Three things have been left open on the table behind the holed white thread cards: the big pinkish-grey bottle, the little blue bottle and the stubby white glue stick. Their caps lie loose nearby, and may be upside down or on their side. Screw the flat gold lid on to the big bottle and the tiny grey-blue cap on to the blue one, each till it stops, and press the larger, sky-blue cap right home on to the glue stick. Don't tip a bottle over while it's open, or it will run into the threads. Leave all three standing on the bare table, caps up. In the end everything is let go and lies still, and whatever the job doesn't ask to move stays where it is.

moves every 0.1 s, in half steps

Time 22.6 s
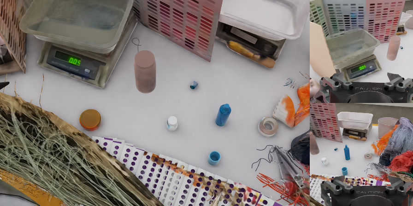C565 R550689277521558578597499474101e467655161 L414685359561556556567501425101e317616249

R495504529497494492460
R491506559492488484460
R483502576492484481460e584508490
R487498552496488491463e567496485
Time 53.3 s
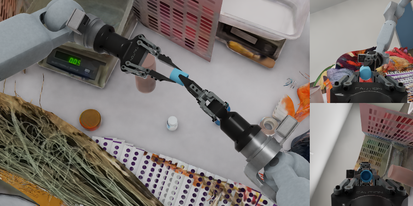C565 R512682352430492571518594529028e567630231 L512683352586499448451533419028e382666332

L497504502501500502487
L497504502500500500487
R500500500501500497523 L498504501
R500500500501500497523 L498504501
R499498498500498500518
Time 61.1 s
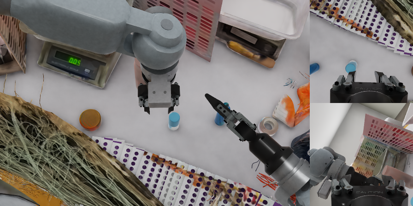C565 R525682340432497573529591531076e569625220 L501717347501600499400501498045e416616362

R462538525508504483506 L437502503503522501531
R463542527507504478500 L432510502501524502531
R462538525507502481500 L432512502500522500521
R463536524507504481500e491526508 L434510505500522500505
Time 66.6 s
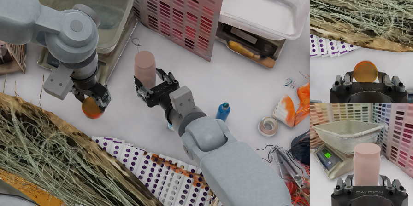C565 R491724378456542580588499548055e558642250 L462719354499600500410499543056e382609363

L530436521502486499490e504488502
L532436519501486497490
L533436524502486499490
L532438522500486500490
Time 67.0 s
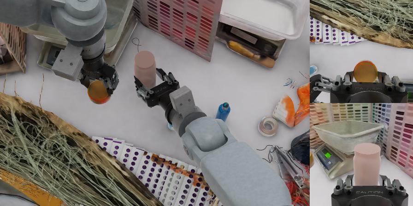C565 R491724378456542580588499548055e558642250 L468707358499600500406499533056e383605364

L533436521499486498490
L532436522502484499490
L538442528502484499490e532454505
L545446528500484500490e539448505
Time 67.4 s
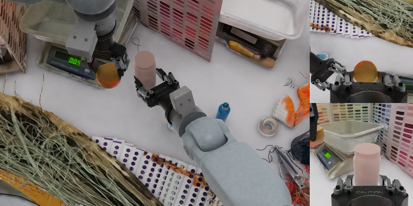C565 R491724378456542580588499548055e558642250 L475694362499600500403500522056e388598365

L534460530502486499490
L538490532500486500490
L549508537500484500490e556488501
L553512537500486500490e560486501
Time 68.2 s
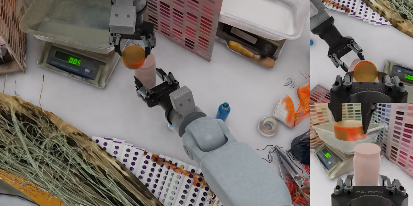C565 R491724378456542580588499548055e558642250 L488694373499600500400499507056e402594365

L523508513500494500490e532484498
L515506516
L514506510500496500490
L513504506
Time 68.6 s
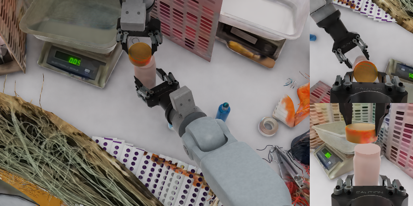C565 R491724378456542580588499548055e558642250 L492695376499600501400499504056e408592365

L512504504e517488496
L512504504500496500490e518484498
L509502506
L509502506
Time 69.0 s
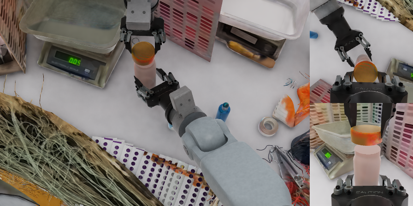C565 R491724378456542580588499548055e558642250 L493696377499600501400499502056e410591364

L508502502
L503502498
L502502496
L502500496
L502500496
L502500496
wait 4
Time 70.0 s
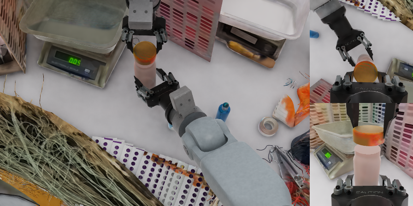C565 R491724378456542580588499548055e558642250 L494696377499600501400499502056e411591364

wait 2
L498508501499500498490
L497516499
L495520503
L496516505
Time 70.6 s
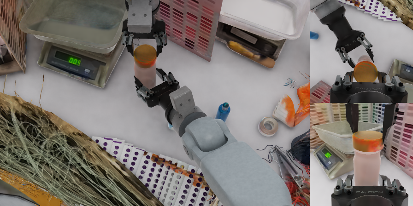C565 R491724378456542580588499548055e558642250 L494699376500600500400500502056e411593364

L498516504
L499518503
L499516503
L501512502
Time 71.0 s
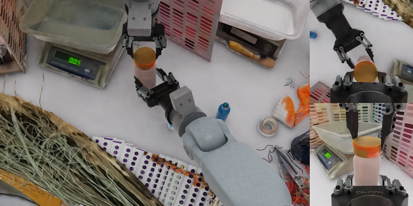C565 R491724378456542580588499548055e558642250 L494702377500600500400500502056e411594364

L501510502500516500490e506494498
L501510502500532500490e506494498
L498508501500538500490
L500506500500538500490
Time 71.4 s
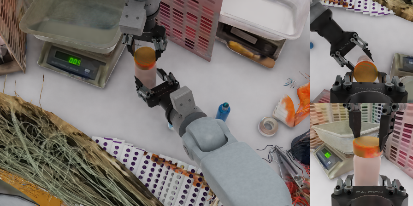C565 R491724378457542580588499548055e558642250 L494702377500600499403500525056e412593364

L500506500500538500490
L500506500500538500490
L500506500502538499490
L500504500502538499490
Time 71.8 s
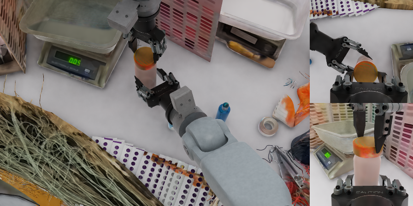C565 R491724378457542580588499548055e558642250 L495702377500600500414500552056e413592364

L500504500500538500490
L500504500500536500490
L500504500500536500490
L502506499500538500490
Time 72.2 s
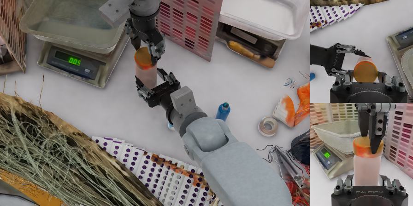C565 R492724378457542580588499548055e558642250 L496702377501600499431501573056e417584362

R496502501 L496506501501524502490e587392450
R493502500 L494502502501508502490e535462477
R493500500 L497504502
R496500501 L498506501
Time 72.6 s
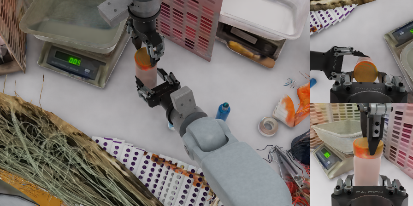C565 R492724378457542580588499548055e558642250 L496702377500600499437501577056e427572356

R496500501 L500500500
R496500501
R496500501
R496500501
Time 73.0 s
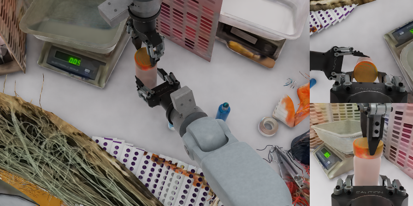C565 R492724378457542580588499548055e558642250 L496702377500600499437500577056e428572356

R496500501
R496500501
R496500501
R496500501
R496500501
R496500501
R496500501
R496500501
R496500501 L500500500500500500519
R496500501 L500500500500500500519
R496500501 L500500500500500500515
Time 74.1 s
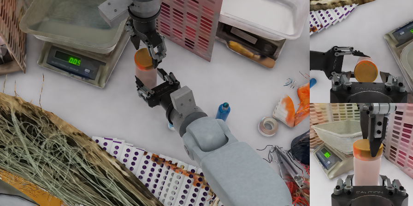C565 R492724378457542580588499548055e558642250 L496702377500600499436501577072e428572356

R496500501 L498500501500500500505
hold
hold
hold
L498500501500480500500
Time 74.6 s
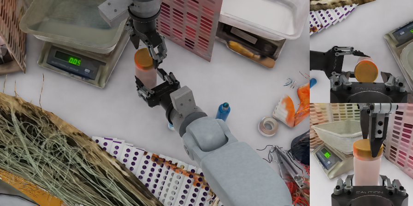C565 R492724378457542580588499548055e558642250 L496702377500600499434501575074e428572356

L499500503500460500500
L499500503501456502500
L498500501501456502500e479522516
L498500504501456502500e467532522
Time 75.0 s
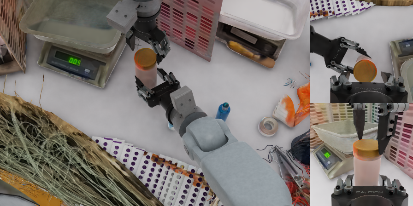C565 R492724378457542580588499548055e558642250 L495702378499600500413499550074e427573356

L499502498497454499500
L503500498499454498500
L499500503500454500500e480522513
L496500501498456501500e475528517
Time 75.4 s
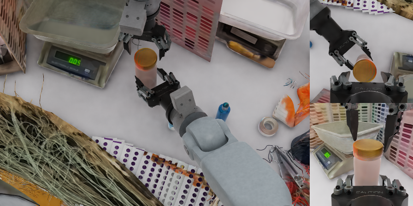C565 R492724378457542580588499548055e558642250 L494702378500600500402500517074e423576359

L499502496497454499500
L502500499500474500500
hold
hold
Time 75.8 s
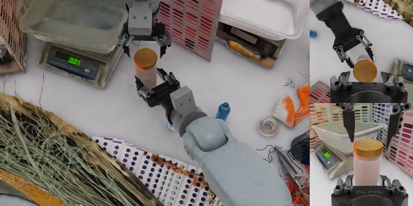C565 R492724378457542580588499548055e558642250 L494702377500600499400500502074e422578360

hold
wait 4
L500500500500500500468
L500500500500500500468
L500500500500500500477
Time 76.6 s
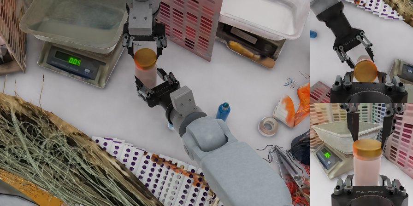C565 R492724378457542580588499548055e558642250 L494702377500600499400500502056e422578360

L500500500500500500487
L500500500500500500487
L500500500500500500487
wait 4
L500502500
L500506500
L500508500500516500490
L500510500500534500490
L500510500500538500490e491522508
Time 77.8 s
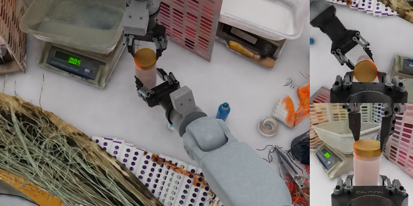C565 R491724378457542580588499548055e558642250 L495702377500600499402500518056e422578360

L500506500500538500490e485524510
L500506500499536498490
L500506500499536498490
L500506500499536498490
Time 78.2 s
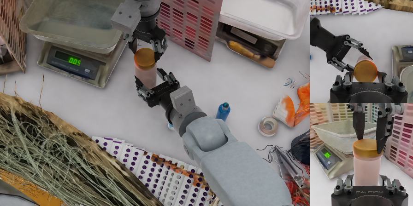C565 R491724378457542580588499548055e558643250 L495702377500600499411500545056e420581361

L500504500500536500490e490518507
L500502500500536500490e487520509
L502504499499536498490
L502504499499538498490
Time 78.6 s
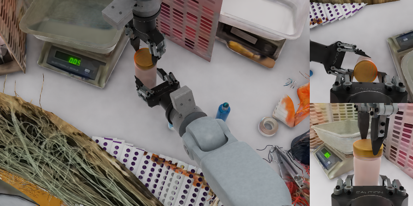C565 R491724378457542580588499548055e558643250 L495702377500600499427501569056e420582361

L502506499499538498490
L500506500503522501490e564434462
L498504501503506501490
hold
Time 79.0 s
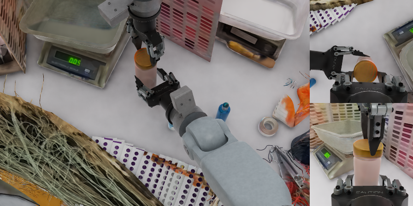C565 R492724378457542580588499548055e558643250 L496702377500600499437501577056e428572356

hold
L500500500
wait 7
L500500500500500500519
L500500500500500500519
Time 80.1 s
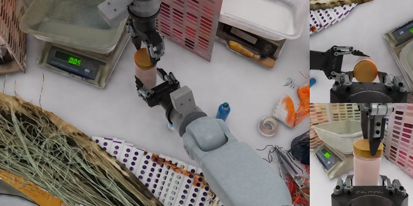C565 R492724378457542580588499548055e558643250 L496703377500600500437500577065e428572356

L500500500500500500515
hold
hold
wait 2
L500500500500480500500
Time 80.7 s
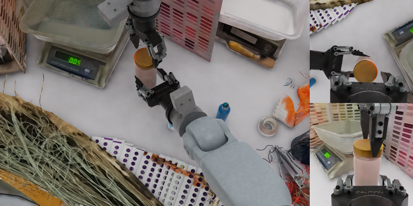C565 R491724378457542580588499548055e558643250 L496703377500600499434501575074e428572356

L500500500500460500500
L498498504501456502500
L495500503501456502500e480518513
L496500505500456500500e468528521
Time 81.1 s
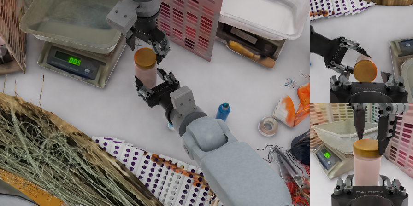C565 R491724378457542580588499548055e558643250 L495703378500600500413500550074e427573356

L499500498497454499500
L500498500498454501500
L501498502500454500500e478522514
L498500501500454500500e471528517
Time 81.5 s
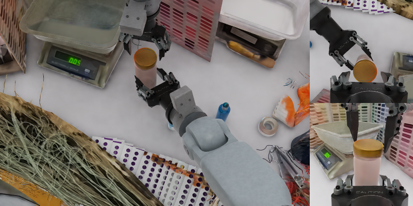C565 R491724378457542580588499548055e558643250 L494703378500600500402500522074e424576358

L498500497499454498500
L499498498500456500500
L497500499498456501500
L497500499498454501500e477526513
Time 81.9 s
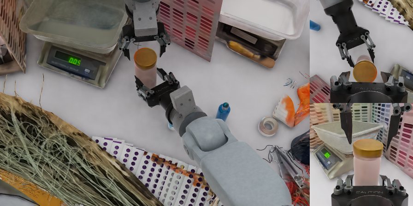C565 R491724378457542580588499548055e558643250 L494703377500600499401500487074e421578360

L497500502500454500500e473528513
L500498500499454498500
L498498497499456498500
L498500497500456500500
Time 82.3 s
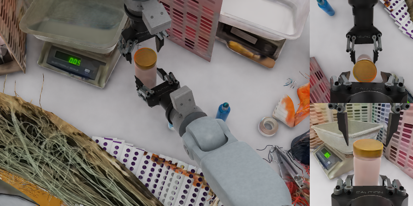C565 R491724378457542580588499548055e558643250 L493703377500600500413500451074e417583362

L498500497498454501500
L501500497497454499500e486520507
L498500501499454498500e483520507
L498500501499474498500
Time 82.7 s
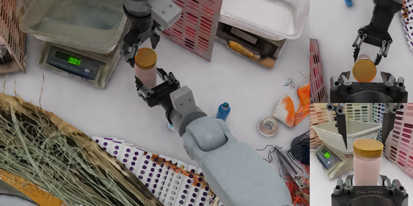C565 R491724378457542580588499548055e558643250 L492703377500600499433499426074e415585363

hold
hold
hold
L500500500500500500468
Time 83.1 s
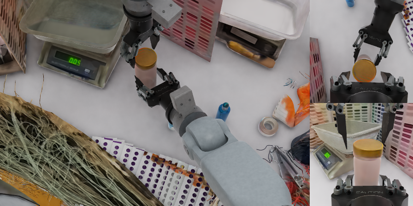C565 R491724378457542580588499548055e557643250 L492703376501600499434499425069e415586363

L500500500500500500468
L500500500500500500478
L499500498498500501488
L499500498498500501488
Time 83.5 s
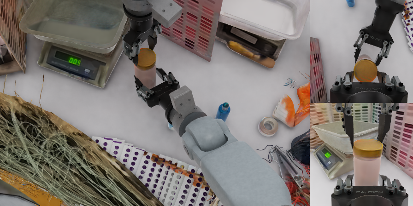C565 R491724378456542580588499548055e557643250 L492702377501600499434499425055e415586363

L499500498500500500488
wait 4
L500502500
L502506499
L502510499500518500490
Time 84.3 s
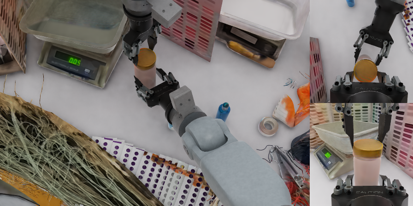C565 R491724378456542580588499548055e557643250 L492703377501600499432500427055e415585363

L500510500500536500490e516488494
L500510500501542502490e516488494
L500508500501542502490
L500508500502542499490
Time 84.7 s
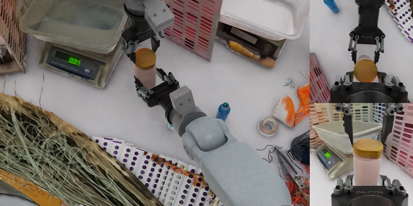C565 R491724378456542580588499548055e557643250 L493703377501600498414500450056e417583362

L500506500502544499490
L500500500500500500490
L500500500500500500490
L500500500499512498490
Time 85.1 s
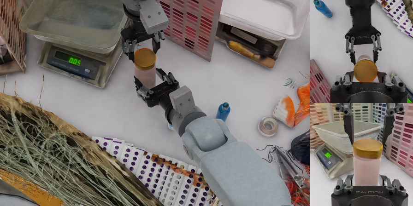C565 R491724378456542580588499548055e557643250 L493703377501600498409500459056e417583362

hold
hold
L501502502
L501506502
L503510501500516500490
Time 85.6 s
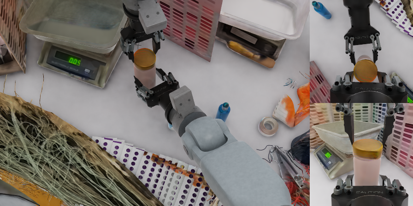C565 R491724378456542580588499548055e557643250 L493703377501600498407500463056e417583362

L503510501502530499490
L500500500500500500490
L500500500500500500490
L500500500500508500490
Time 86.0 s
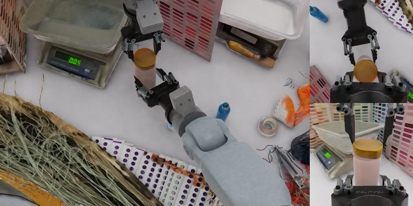C565 R491724378456542580588499548055e557643250 L493703377502600498405501469056e417583362

hold
hold
hold
R500500500500502500519 L501500502500500500519
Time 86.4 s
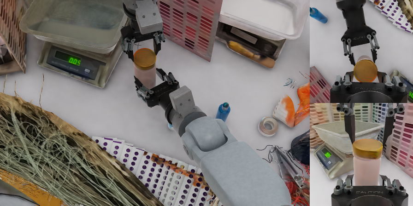C565 R491724378456542580588499548055e557643250 L493703377502600498405501470056e417582362

R502500499500502500519 L501500502500500500519
R500496500500500500515 L501500502500500500515
R502488506503500501505
R503488508
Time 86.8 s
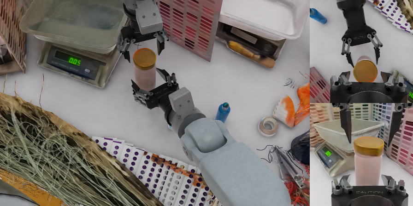C565 R491725377457543579588500548073e558643250 L493703377501600497404500471074e417582362

R502494506
R502496503
R514486481 L501486502
R524476460 L500474500
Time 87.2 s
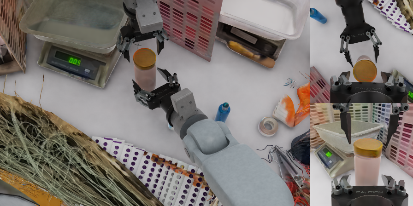C565 R493723375457542580588499548073e559641247 L493702377501600497404500471074e417582362

R529466450 L503458501
R520460451 L500454500
R517442457 L499436503
R512428461 L498422501e470474498
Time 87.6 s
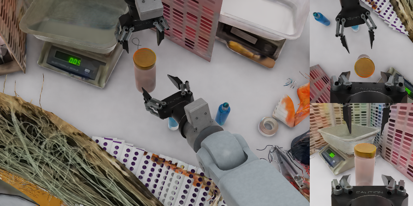C565 R499714366457543580588499548073e565635237 L493691377501600497404500471074e415577361

R503450479e512486461 L503450501e477490501
R497480495e499504481 L503486501
R493502497
R498504497
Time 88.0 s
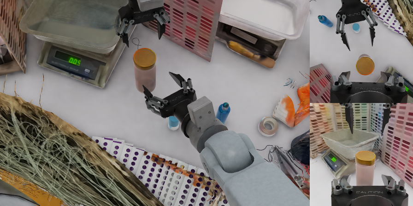C565 R499709364457542580588499548073e566633233 L493687377501600497404500471074e413576361

R498504497
R498504497
hold
hold
hold
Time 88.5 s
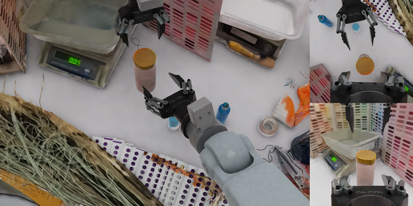C565 R499709364457542580588499548073e566633233 L493687377501600497404501471074e412576361

hold
hold
hold
hold
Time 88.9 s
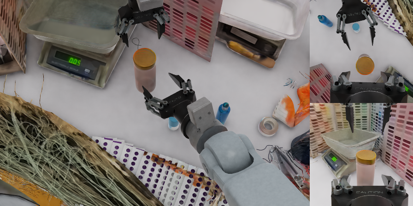C565 R499710364457542580588499548073e566633233 L493687377501600497404501470074e412576361

hold
hold
hold
hold
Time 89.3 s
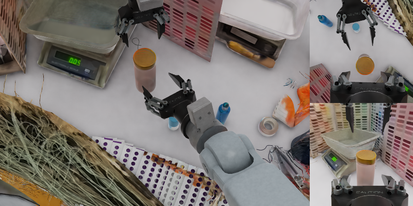C565 R499710364457542580588499548073e566633233 L493687377501600497404501470074e412576361

done
